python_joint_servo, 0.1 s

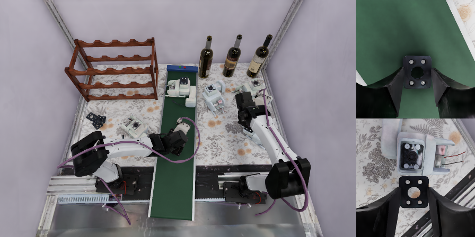R joints 13 77 63 -55 35 39, 279 -321 161, 42 -50 -76, -58 -79 20, 43. L joints -64 86 45 -16 -21 -28, 189 28 60, 55 -31 -77, -49 -87 0, 43. Camera -166 -5 987, 48 4 -88, 7 -100 0
right.servo_j([0.225, 1.345, 1.093, -0.960, 0.617, 0.677])
right.gripper.move(0.043)
left.servo_j([-1.109, 1.502, 0.792, -0.279, -0.360, -0.488])
left.gripper.move(0.043)

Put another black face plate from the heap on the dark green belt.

right.servo_j([0.178, 1.398, 1.124, -0.919, 0.597, 0.649])
right.gripper.move(0.036)
left.servo_j([-1.110, 1.518, 0.780, -0.256, -0.360, -0.485])
left.gripper.move(0.038)
